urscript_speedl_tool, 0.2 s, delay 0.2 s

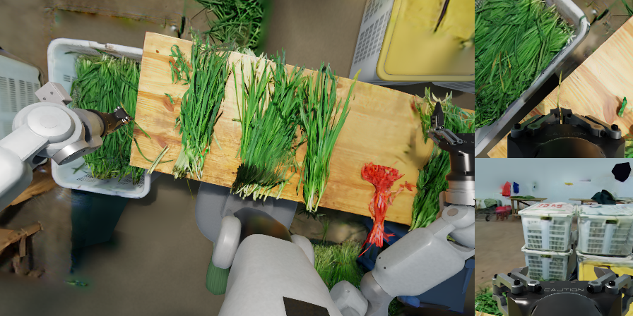R 527 517 44, 0 26 97, 100 -2 0, 101. L -342 655 5, -3 100 8, 83 -2 56, 4. Camera 723, -1 98 -18, 100 1 0

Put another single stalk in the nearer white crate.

speedl(in_tool([0.000, 0.000, 0.000, 0.00, 0.00, 0.00]), a=5) # right
rq_move(0) # right
speedl(in_tool([0.061, -0.136, 0.020, 0.00, 0.00, 0.00]), a=5) # left
rq_move(253) # left
